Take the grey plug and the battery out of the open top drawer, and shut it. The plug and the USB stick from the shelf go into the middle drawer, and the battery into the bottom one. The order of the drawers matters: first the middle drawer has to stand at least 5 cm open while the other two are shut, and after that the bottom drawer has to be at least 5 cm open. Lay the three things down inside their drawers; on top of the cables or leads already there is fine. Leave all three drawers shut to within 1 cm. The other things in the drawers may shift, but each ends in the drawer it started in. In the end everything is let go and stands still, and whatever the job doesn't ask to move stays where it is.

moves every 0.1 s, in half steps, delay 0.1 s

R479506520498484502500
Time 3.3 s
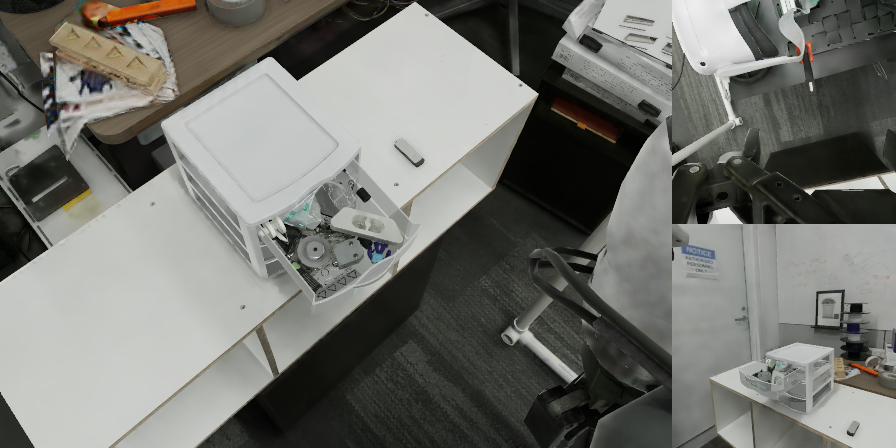C563 R557628272521597487411514457089e599544175

R460512538499468504500
R441518555499456506500
R432520565497450509500
R430520574495448507500
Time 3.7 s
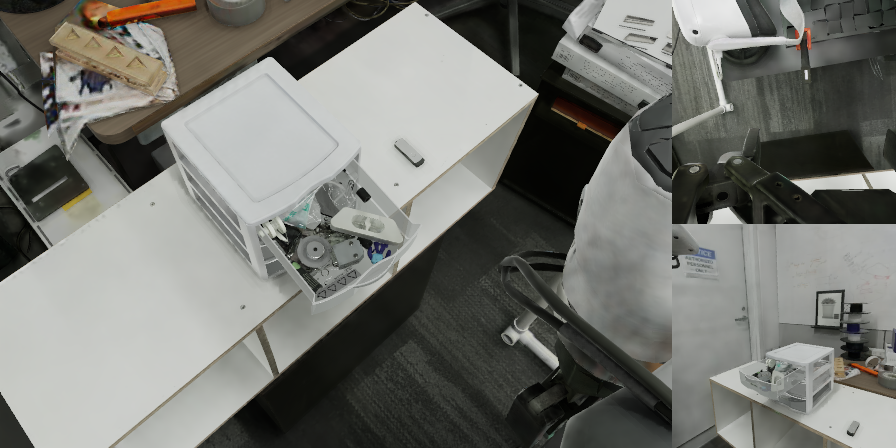C563 R552630275520598491417512445089e599542179

R431518577495446507500
R431518579495446507500
R431518579497446507500
R433518579497446507500
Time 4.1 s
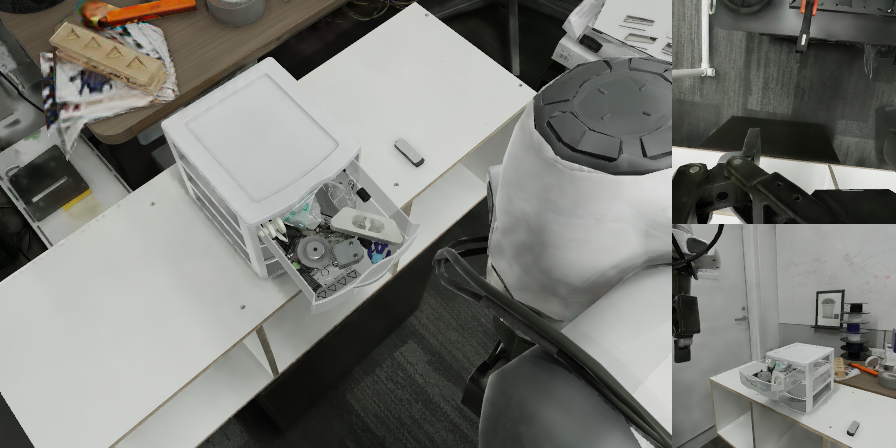C563 R543633283517598494431507428089e596538189

R433516579497446507500
R433516581497444507500
R431516581497444507500
R429518582499444506500
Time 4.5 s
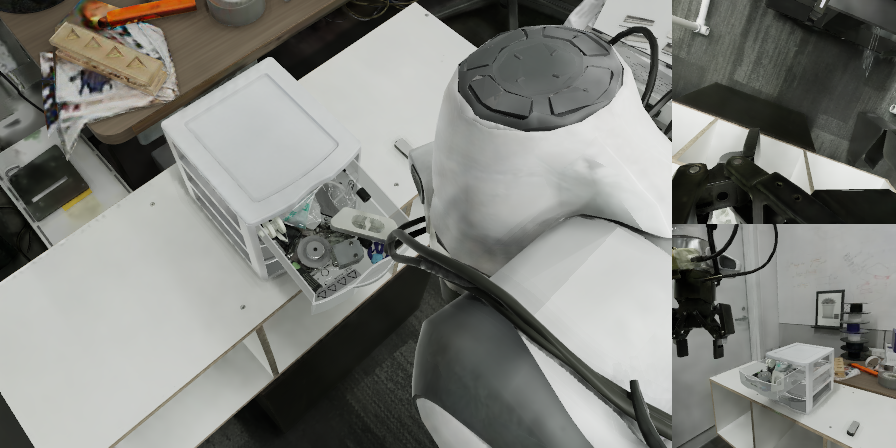C563 R532636293513599497456503410089e590534202

R427520580499446506500
R427520580497446507500
R425520579497446509500
R423520579496446509500
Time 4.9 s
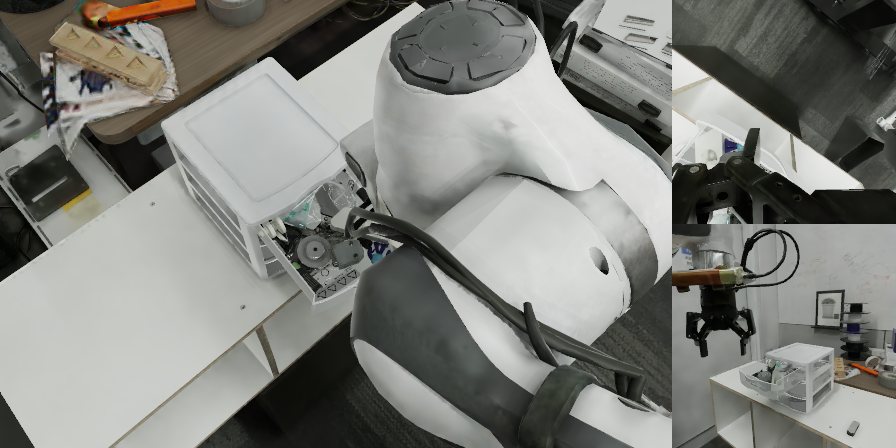C563 R524639302511599500479503402089e584532211

R422520577496446511500
R426518574497450509500
R433516569497456509500
R442512559497462509500
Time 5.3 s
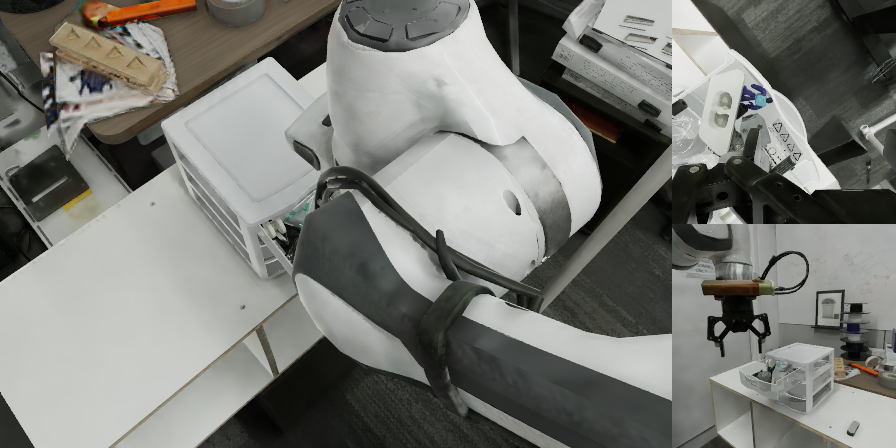C563 R513642312506600501508500400089e575532222

R457506544499474506500
R464504539499478506500
R468502534499480506500
R469500530499482506500
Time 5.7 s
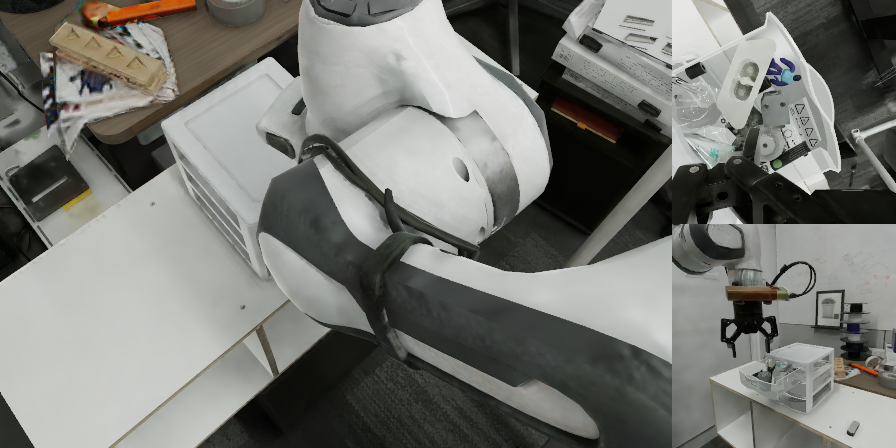C563 R507644318504600500522499402089e569533227

R473500529501484506500
R474500527501486506500
R474500525501486506500
R474500525501486504500
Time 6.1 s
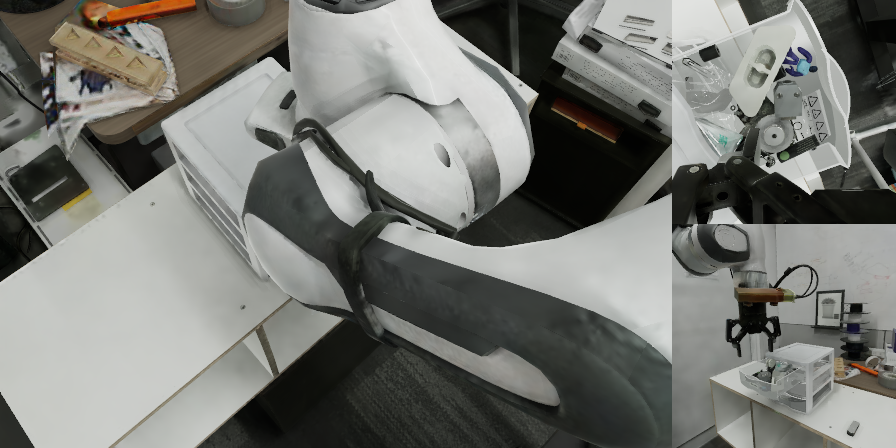C563 R505645320503600500529499404089e567534229

R476500525501486504500
R480500522501490504500
R483498517501494504500
R486498515
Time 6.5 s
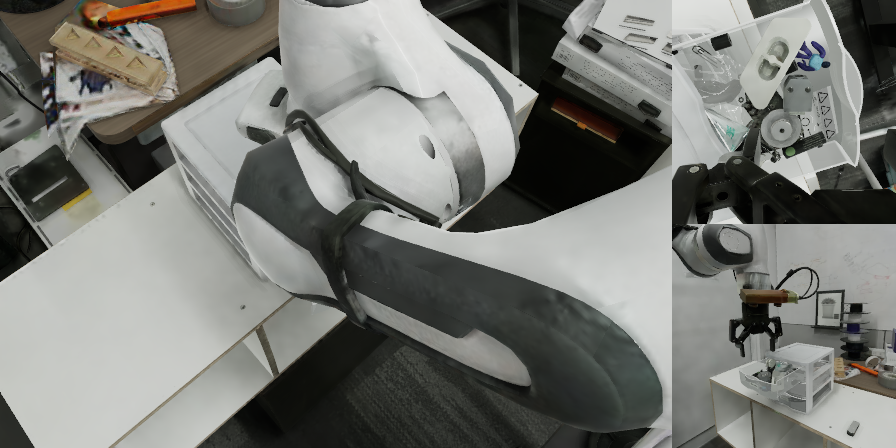C563 R503646322503600500534499406089e565535231

R488496512
R490496510
R490494510
R491496508
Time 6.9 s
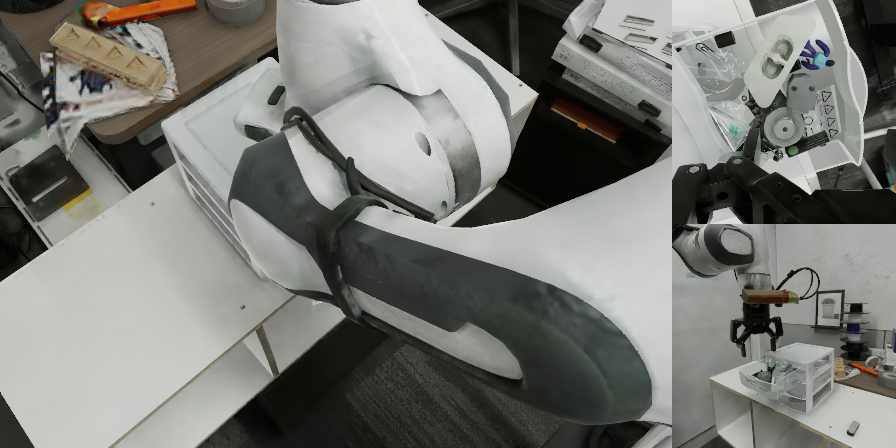C563 R502646323503600500534500406089e565535231

R495498505
R496500503
hold
hold
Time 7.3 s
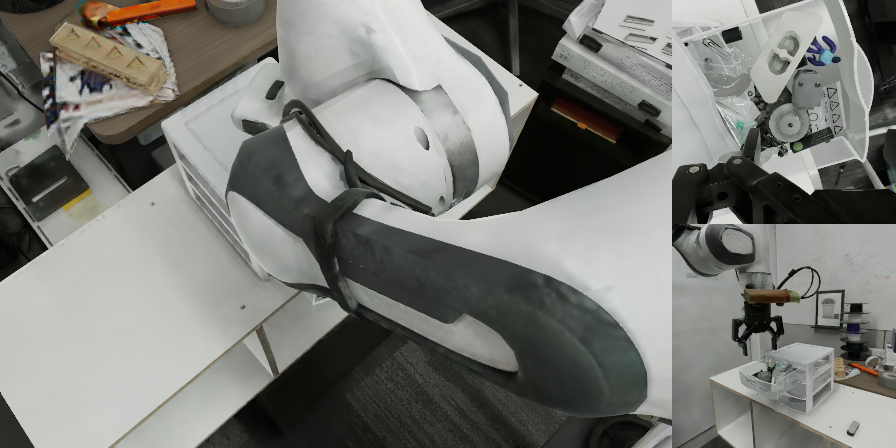C563 R501645324501600501535500406089e564535232

hold
hold
R504512501500502500482
R507524503500502500482
R509534503500504500467
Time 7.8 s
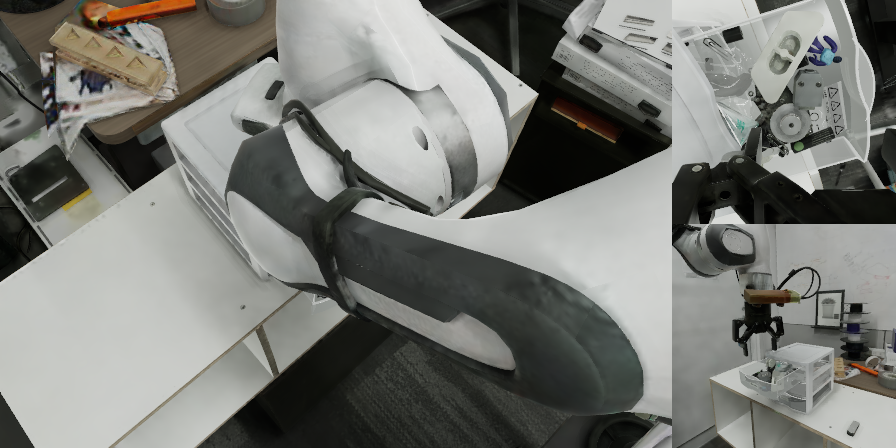C563 R501645324501600501535500406087e564535232

R510542500498504500476
R512546500498504500468
R514546499500504500476
R514544499500506500467
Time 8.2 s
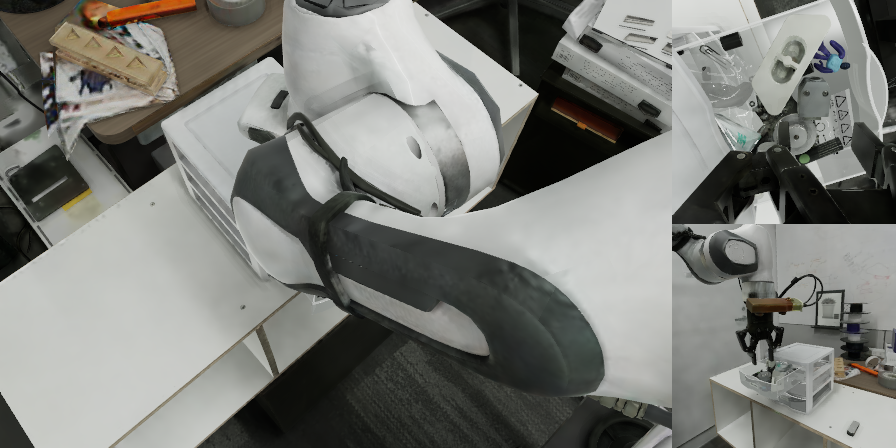C563 R502651325501600500533500406046e562536234

R514544498500506500477
R511542496500504500477
R511542496500504500486
R509530494500502502493
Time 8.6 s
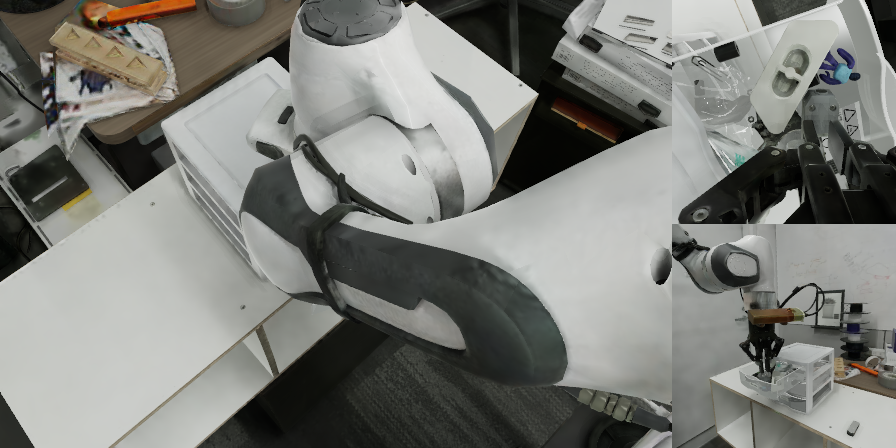C563 R503657326501600501532500405013e560537236

R509518494
R509508494500502502529
R509502494500502500529
R509500494500502500527
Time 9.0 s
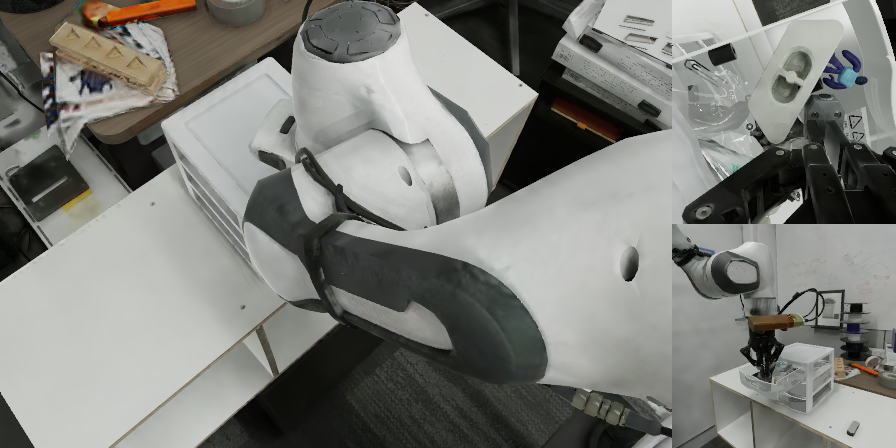C563 R503660326501600501531500405016e559538237

R509500494500500500518
R505500493500500500509
R503498493
R499502494
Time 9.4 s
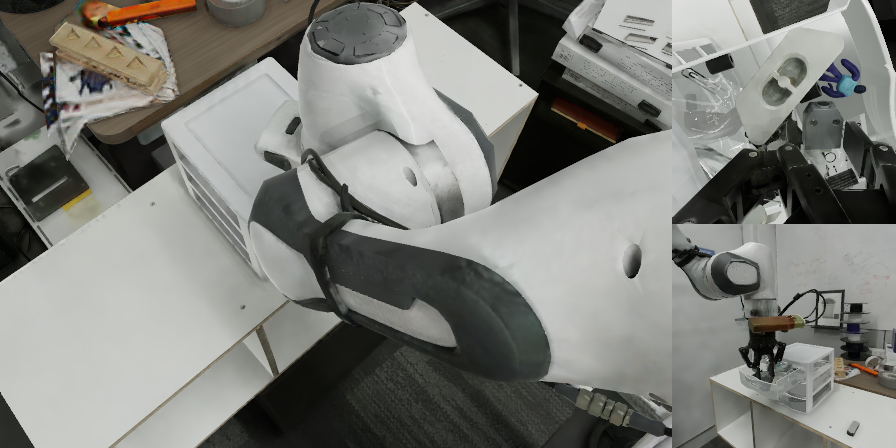C563 R504661326501600501530500405039e559538238

R499508494
R499514496
R502520498
R500516500
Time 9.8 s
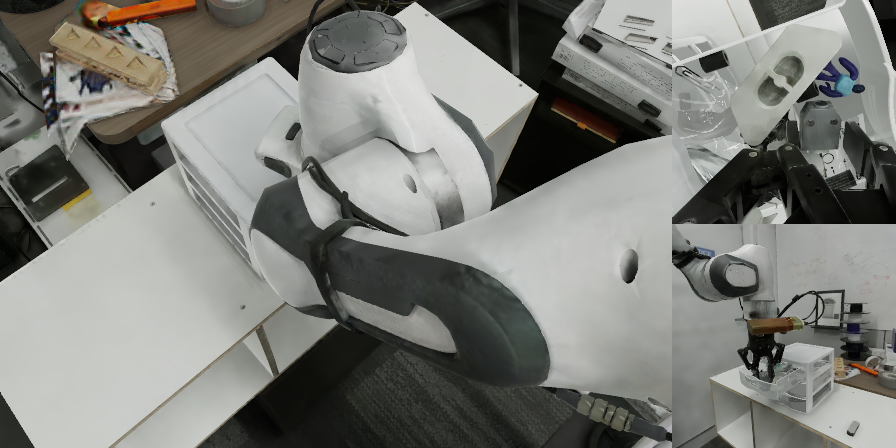C563 R504662325501600501531500405039e559538238

R500512502
R499508504500500500461
R497506505500500500461
R497506505498500500463
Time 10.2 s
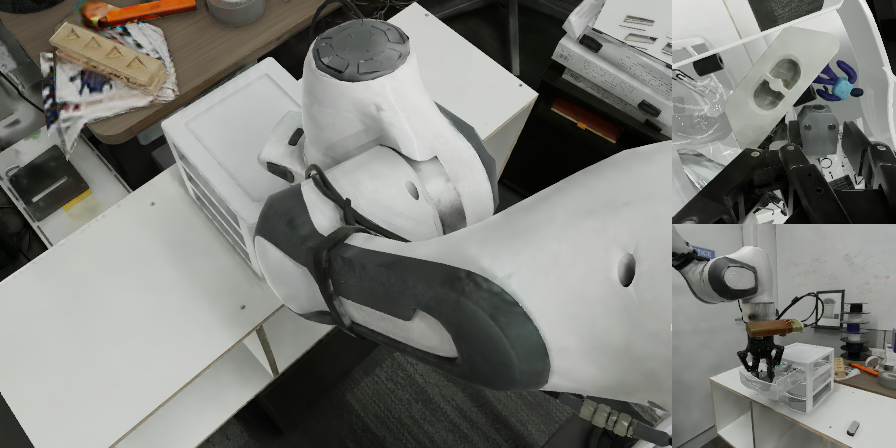C563 R504663325501600501531501405032e559538238

R496506503498500500472
R496506503498500500472
R496506503500500500472
R496506503
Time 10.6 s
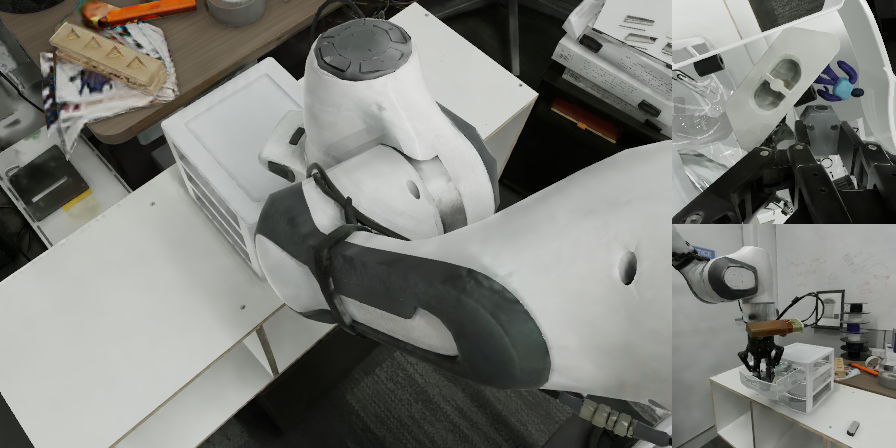C563 R504663325500600501530501405027e559538238

R496506503
R496506503
R496506503
R501484504
R505462503
R504422501498510498490
R508382501498520498490
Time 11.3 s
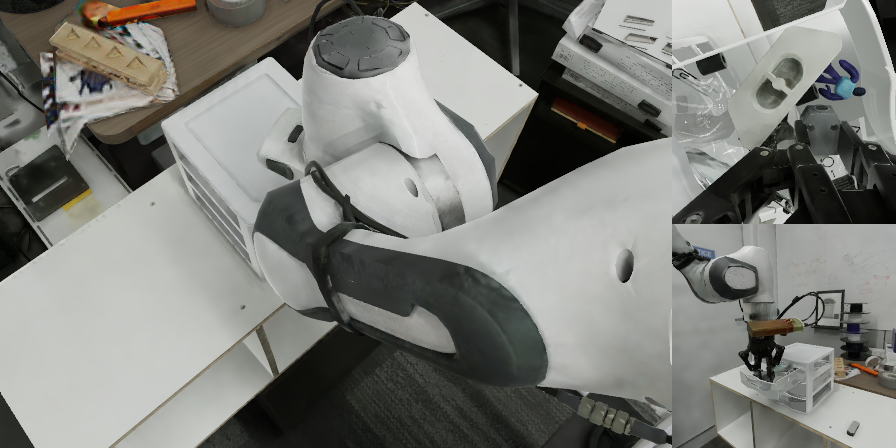C563 R504663325500600501530501405027e559538237

R508354501498530498490
R510342500500536498490
R506382523502538498490
R499426549501540496490
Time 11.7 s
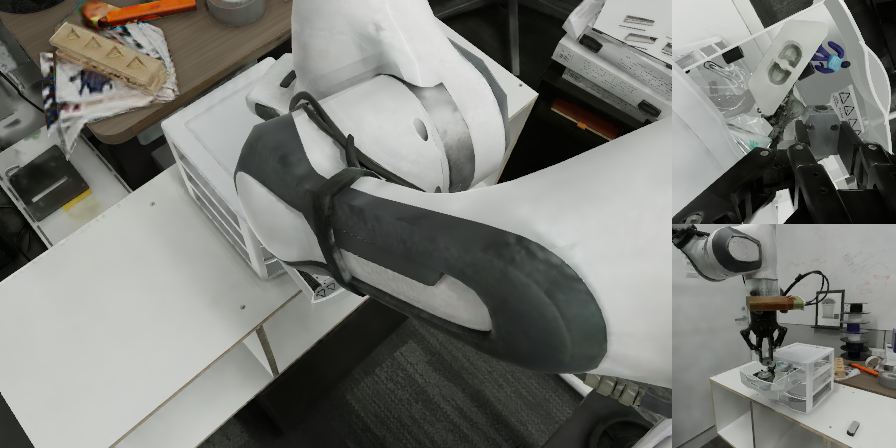C563 R502649327499600500521500402027e562536235

R496466560501536494490
R491490575499536492490
R483500584497538492490
R479500585497538494490
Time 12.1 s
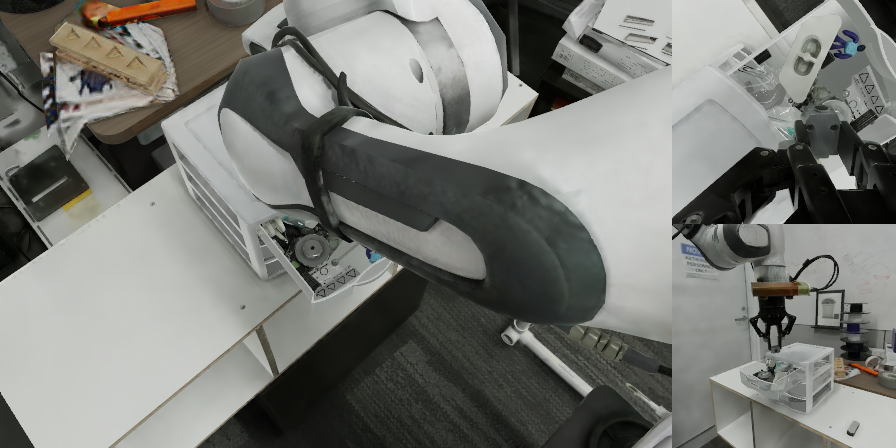C563 R500641336499600501502502400027e560538238

R475496586497536494490
R478494581497534496490
R481488573497532496490
R487486561497528496490
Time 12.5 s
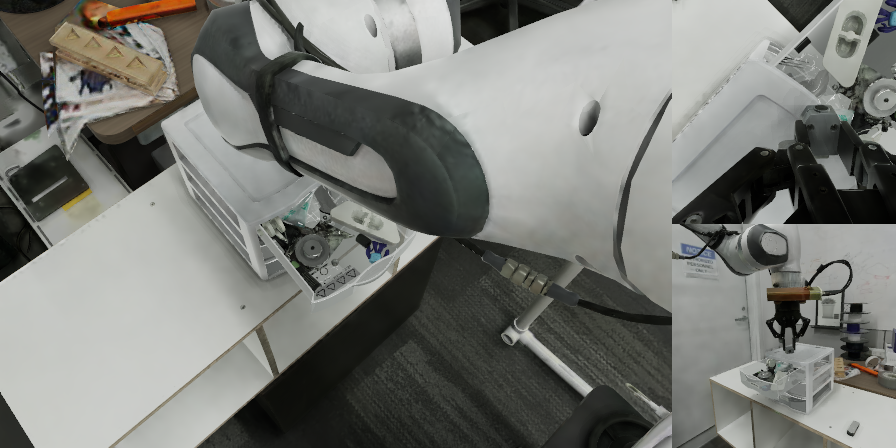C563 R495644347499600501487501401027e553543246

R494482544497522494490
R497488529497516494490
R500492520499512496490
R501496514499510496490
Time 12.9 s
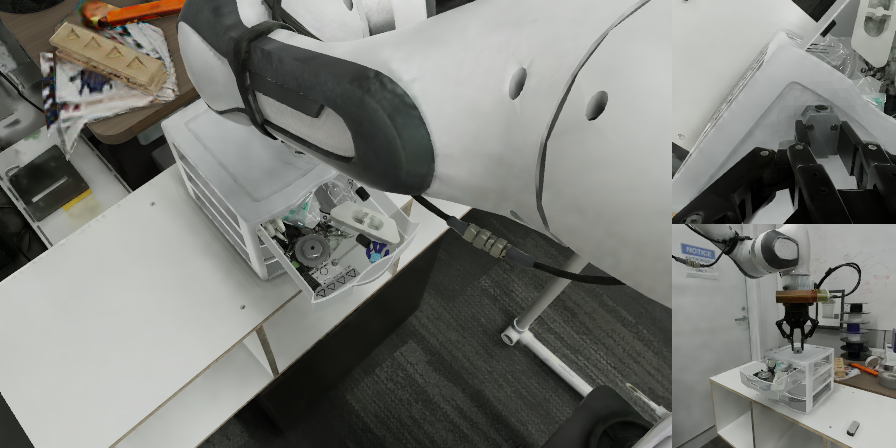C563 R492646354499600500479500402027e549548252

R504496511499510496490
R504494511499510496490
R504492513500510498490
R504494513500508498490
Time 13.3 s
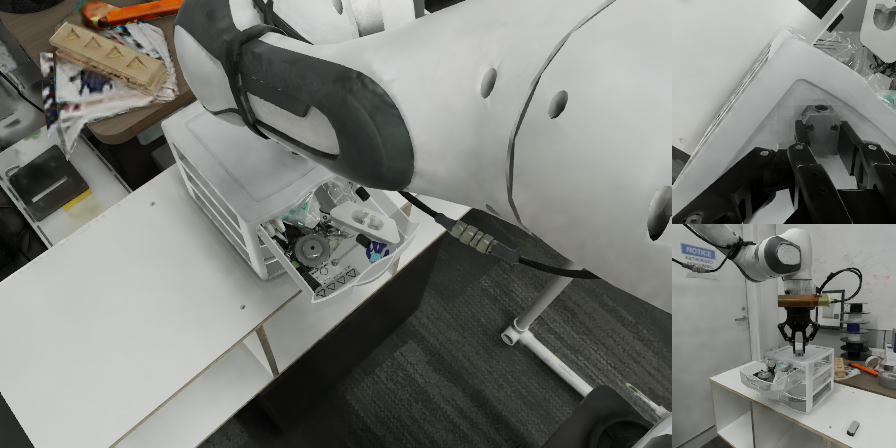C563 R491648355500600500477500403027e548549254

R506494511499508496490
R507494507499508496490
R507494505499506496490
R509496503499506496490
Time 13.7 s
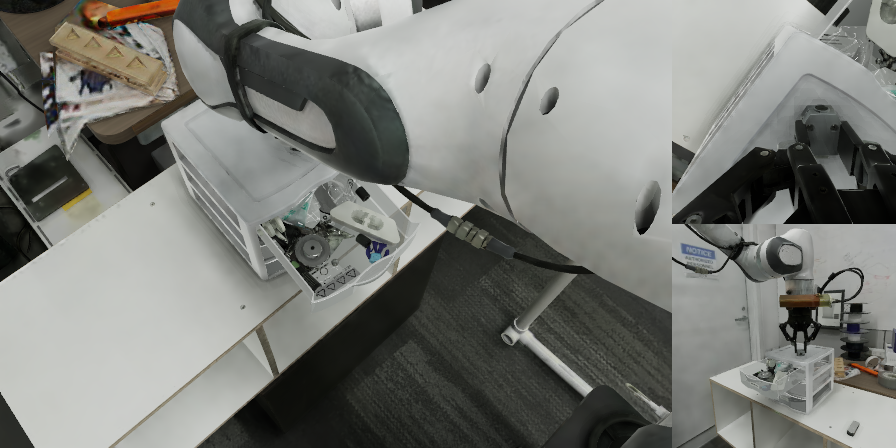C563 R491648357499600500476500403027e547550255

R511494502499506496490
R510494500499506496490
R510494500499506496490
R510494500
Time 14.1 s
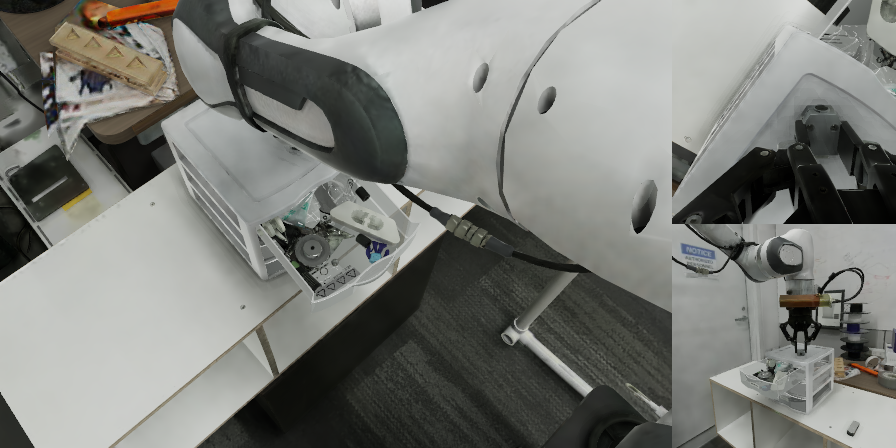C563 R491648357499600500475500403027e547550255

R508494499
R504494499
R502494498
R500494498
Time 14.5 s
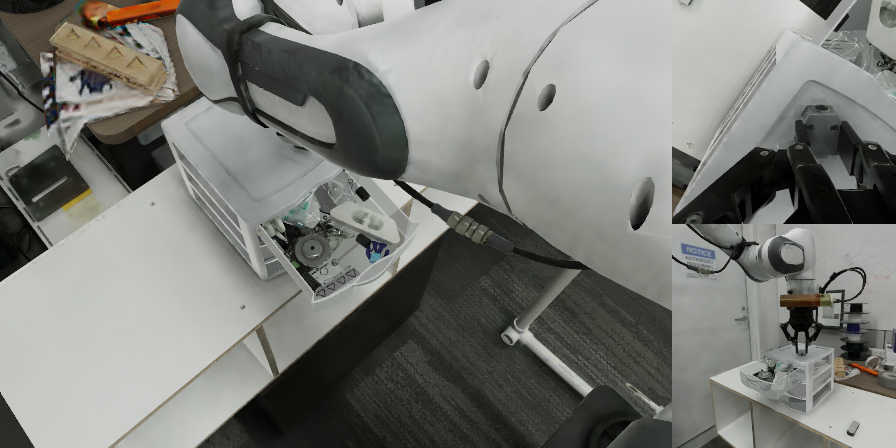C563 R492648357500600499473499404027e547551255

R498494498
R500494500
R500494500
R502496500
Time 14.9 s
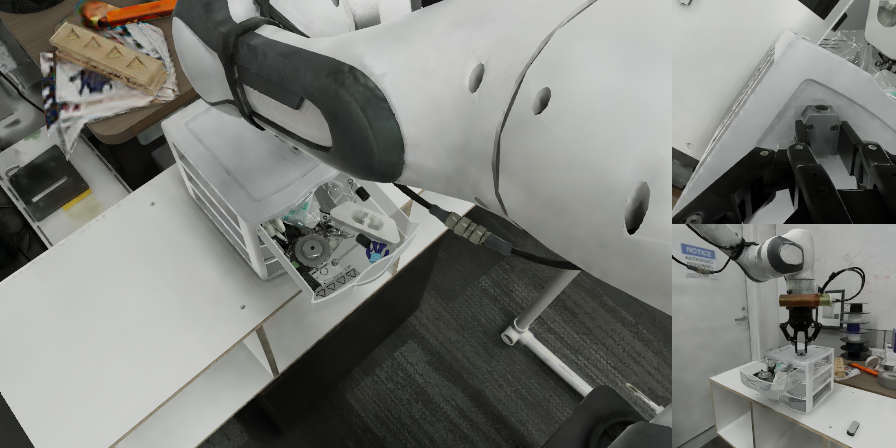C563 R492648357501600499473500404027e547550255

hold
hold
hold
hold
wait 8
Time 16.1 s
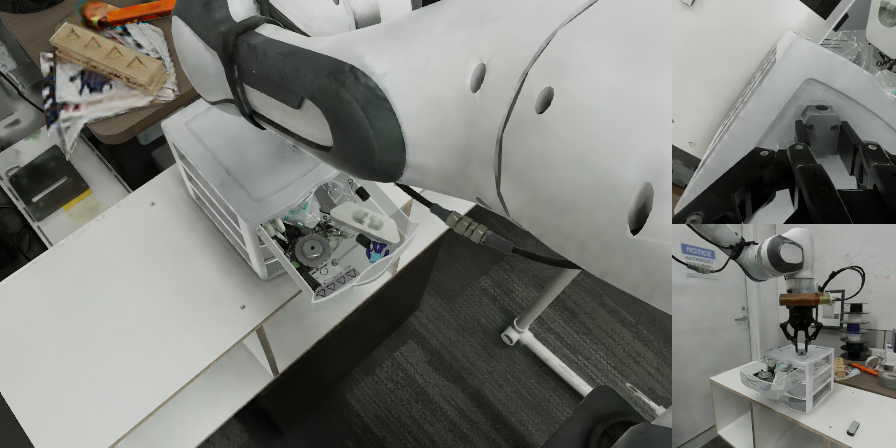C563 R492647357501600500473500404027e547550255

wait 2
R502500498500500500522
R500500498500500500522
R500500498500500500522
R500500500500500500516
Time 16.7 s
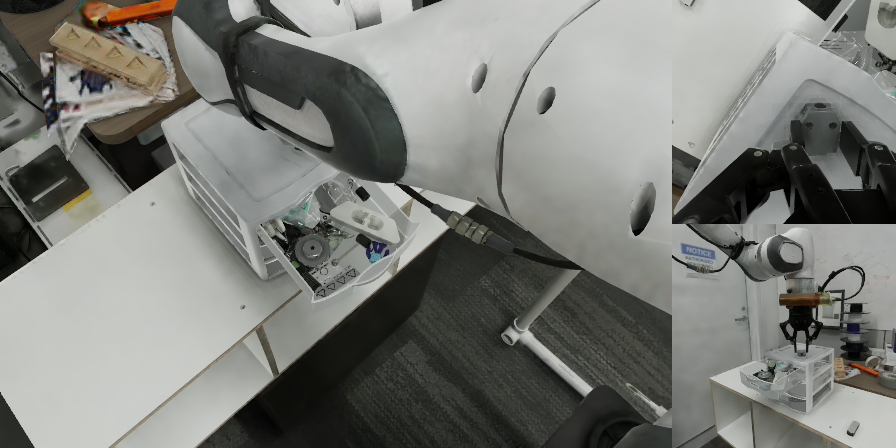C563 R492647357501600500473500404038e547550255

R499468496500500500507
R499434494
R496442464498514500500
R491460439498526502500
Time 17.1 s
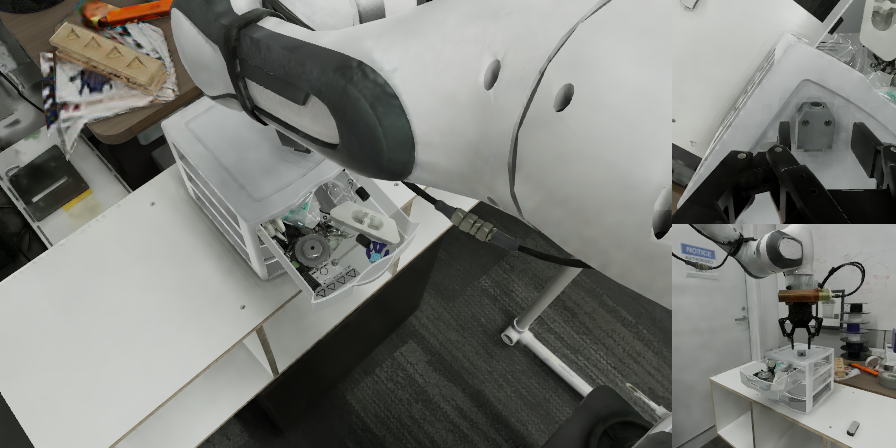C563 R493644356501600500473500404050e548549253

R491488428496530503500
R495510414496532501495
R496518409496536503495
R497518417498534502500
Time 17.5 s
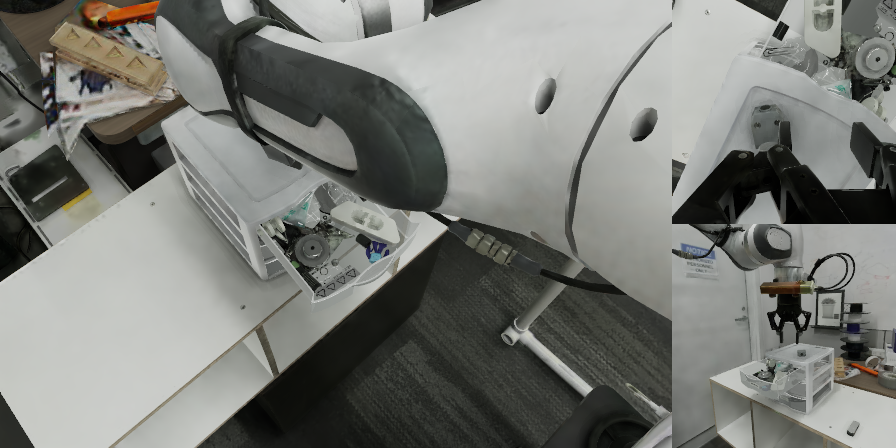C563 R491640346501600497458498409047e551544247

R497516415501536504500
R497512413501538504500
R496510419501536504500
R495510416501538506500
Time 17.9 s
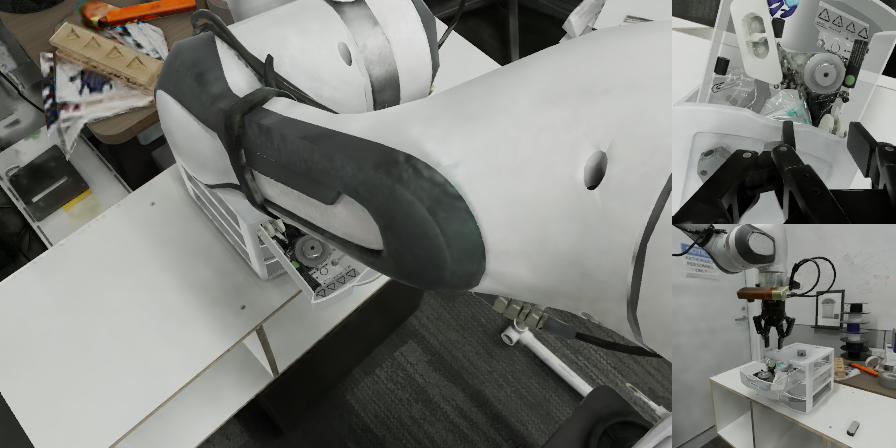C563 R490643333500600495442496419045e555540241

R495512414501540506500
R496512421501536506500
R499524427503530504492
R499532439503524504492
